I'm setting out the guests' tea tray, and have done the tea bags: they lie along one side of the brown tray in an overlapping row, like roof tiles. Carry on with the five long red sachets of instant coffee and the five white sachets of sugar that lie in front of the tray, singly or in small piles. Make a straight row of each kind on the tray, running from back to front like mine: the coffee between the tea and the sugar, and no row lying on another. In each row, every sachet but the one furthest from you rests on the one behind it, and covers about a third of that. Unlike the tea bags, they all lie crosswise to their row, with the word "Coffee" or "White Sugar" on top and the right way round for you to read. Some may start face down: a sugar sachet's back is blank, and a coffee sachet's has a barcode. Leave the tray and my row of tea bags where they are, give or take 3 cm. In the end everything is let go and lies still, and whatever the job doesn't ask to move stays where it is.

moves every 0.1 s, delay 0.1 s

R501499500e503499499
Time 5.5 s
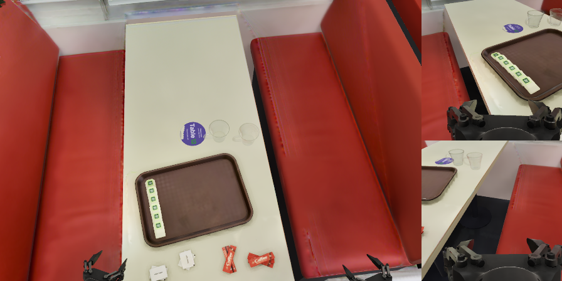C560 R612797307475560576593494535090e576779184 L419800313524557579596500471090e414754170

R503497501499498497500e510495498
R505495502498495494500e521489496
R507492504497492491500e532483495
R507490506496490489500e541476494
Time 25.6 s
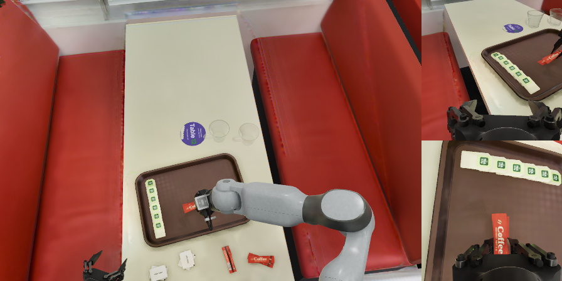C560 R483822360466591524469466589024e584707314 L419800313524557579596500471090e414754170

R500505499500502501490
R500504500
R499504499500502502490e496494501
R499503500e495493502
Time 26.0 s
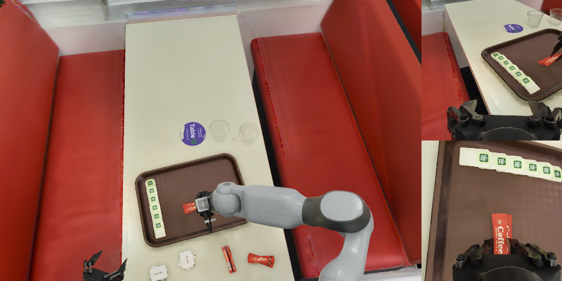C560 R483825360465591525473465590024e584709314 L419800313524557579596500471090e414754170

R501502500
R498499501
R498498501
R499498501
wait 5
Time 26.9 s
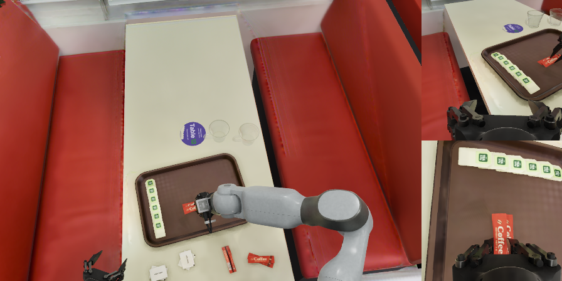C560 R483826360465590525473465590024e583707314 L419800313524557579596500471090e414754170

hold
hold
R500500500500501500514
R500500500500501500512
R499500499500500500509
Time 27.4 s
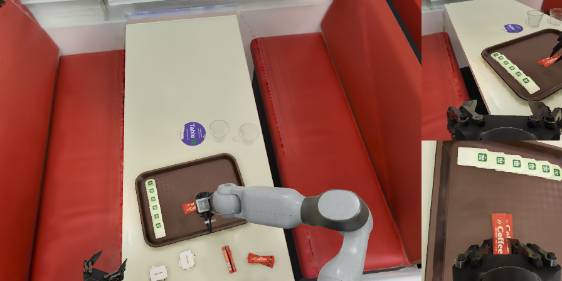C560 R483826360465590525474465590030e583707314 L419800313524557579596500471090e414754170

hold
hold
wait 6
R500487500
R500474500
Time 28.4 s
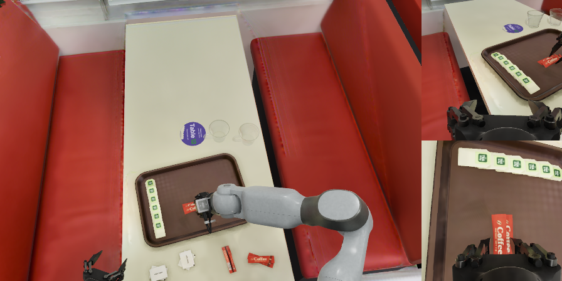C560 R483826359465590525474465590034e584707314 L419800313524557579596500471090e414754170

R512473495500500499505
R524481487499501496505
R531486481498501495500e512468490
R520490488499501497500e504471494
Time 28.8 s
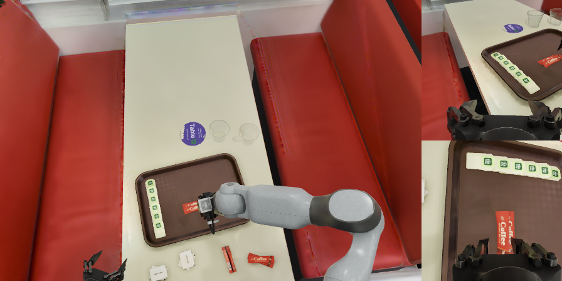C560 R488818355468592523473468591038e588700312 L419800313524557579596500471090e414754170

R523491491500501496500
R528492483499501496500
R532491479498502496500
R522493487498502497500e502474492
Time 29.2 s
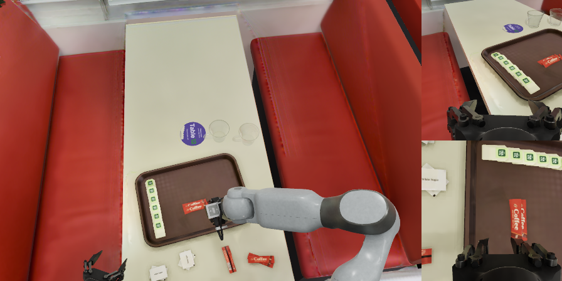C560 R498814348474594522472470591039e591691309 L419800313524557579596500471090e414754170

R521495487498503498500e499471492
R529494485498502496500
R532495479497503496500
R522495488498503498500
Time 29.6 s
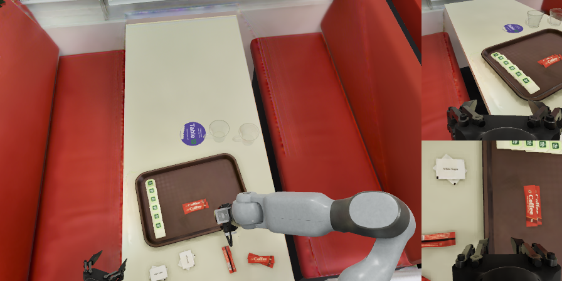C560 R508813341478596519474475593039e593682305 L419800313524557579596500471090e414754170

R521497487497503499500e501479490
R528498483497504498500e501474487
R534498481497504497500
R522498487498503499500
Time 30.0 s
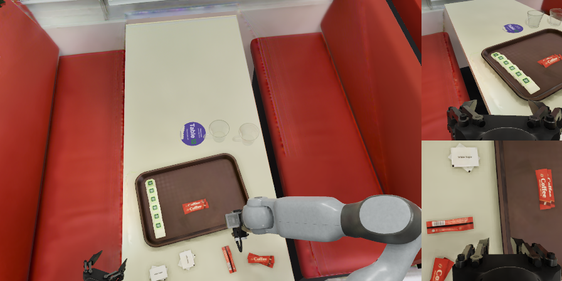C560 R517812334482597516478480596039e596676300 L419800313524557579596500471090e414754170

R522499487497503499500e504486489
R527501482496504499500e505483486
R532501480496505499500
R522500486498504500500
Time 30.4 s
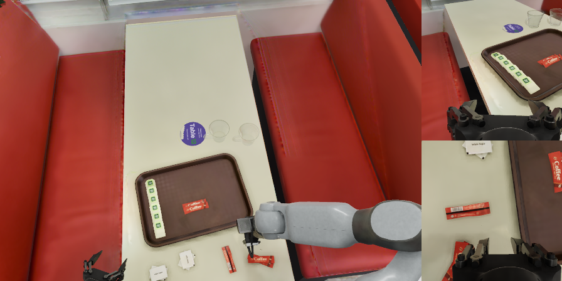C560 R527812327484598512483485597039e600671295 L419800313524557579596500471090e414754170

R521501486497504501500e508490487
R526502482496505501500e510490484
R532503481496506500500
R521502486497504501500
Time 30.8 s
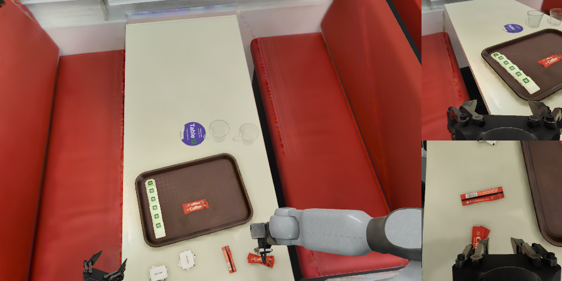C560 R536813320483598508488490599039e604668290 L419800313524557579596500471090e414754170

R517502489498503502500
R516502490498503502500e508496488
R516502489497504501500e506496490
R514501492498503501500
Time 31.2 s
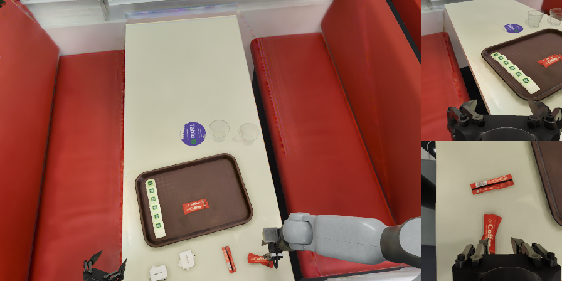C560 R543814315482598505493494600039e609668284 L419800313524557579596500471090e414754170

R510501494
R509501495499502501500
R506501496
R505500497499501500500
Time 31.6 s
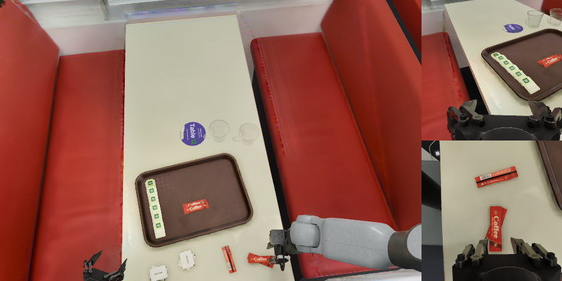C560 R547815313481598503495496600039e612668281 L419800313524557579596500471090e414754170

R505500497499501501500
R505500497
R506501498499502500500
R504500498
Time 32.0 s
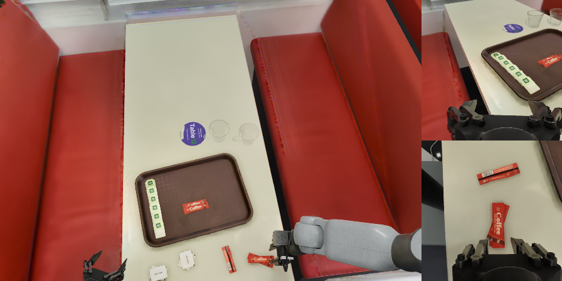C560 R549815311480598502496497600039e613668280 L419800313524557579596500471090e414754170

R503500499
R502499500
hold
hold
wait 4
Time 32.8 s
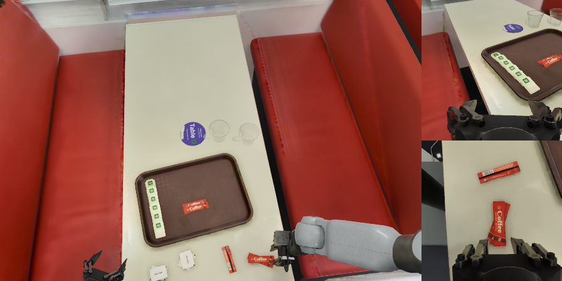C560 R549815311480598502497498600039e613668280 L419800313524557579596500471090e414754170

hold
R491508501
R484514501
R482516499
R485513500
R488510500
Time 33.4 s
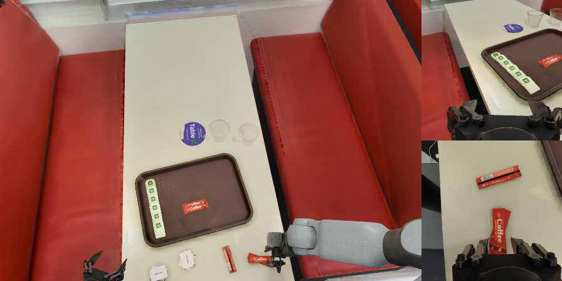C560 R544819311480598502498497600039e611672285 L419800313524557579596500471090e414754170

R492507501
R496507501
R499508501
R499508500
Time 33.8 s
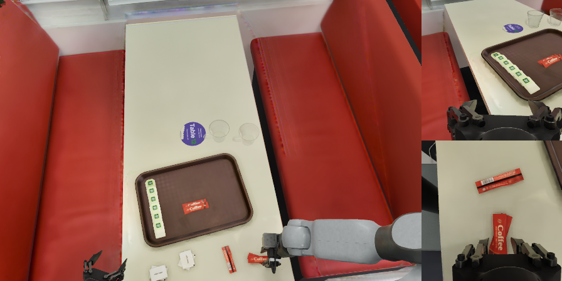C560 R542822311480598502498498600039e609674289 L419800313524557579596500471090e414754170

R499507501
R498506502
R499505502
R499505501
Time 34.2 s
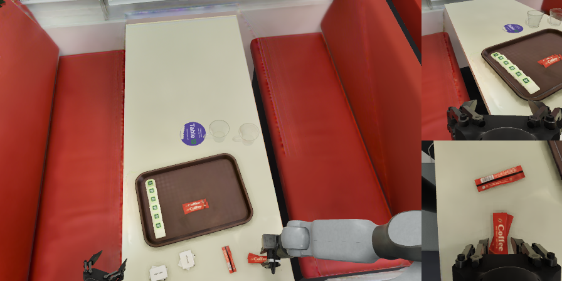C560 R542825311480598502498498600039e609676290 L419800313524557579596500471090e414754170

R499505501
R499503501500499501477
R498501501500499501477
R500501501500500500484
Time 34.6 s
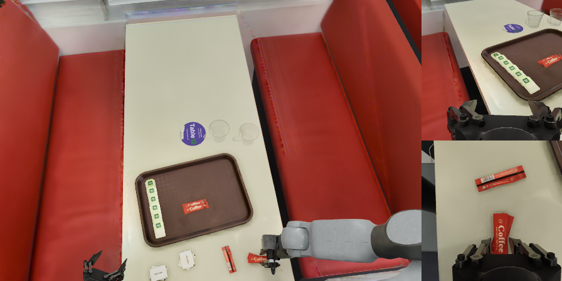C560 R542826311480598502497498600026e609677291 L419800313524557579596500471090e414754170

hold
hold
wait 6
R500498501500500500509
R500495501500500500509
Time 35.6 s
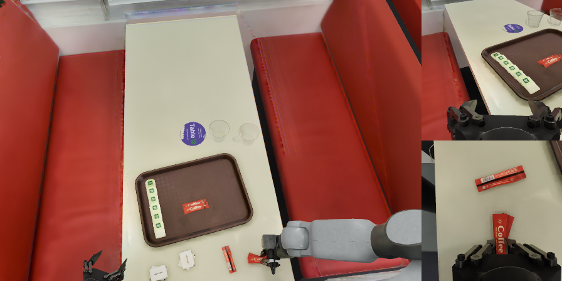C560 R541826311480598501497498600017e609676291 L419800313524557579596500471090e414754170

R500488501500500500512
R500483500501500500507
R516476500501500500513
R532470498500501500510
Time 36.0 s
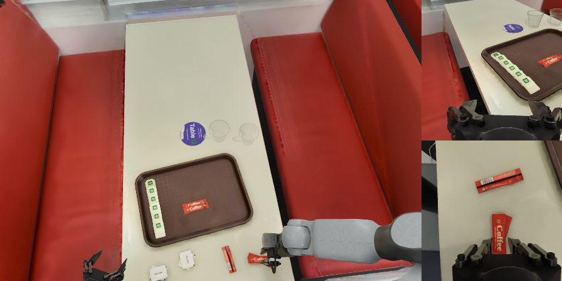C560 R543821311480598501496498600031e610673288 L419800313524557579596500471090e414754170

R523479503501502500507
R506491504
R499498499
R499499498
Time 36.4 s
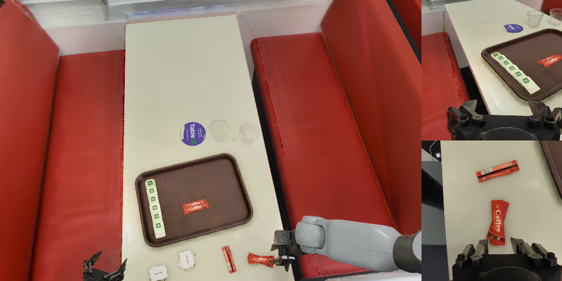C560 R550815311480598502498497600039e614668280 L419800313524557579596500471090e414754170

hold
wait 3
R491509500
R483515501500499500500
R482517499
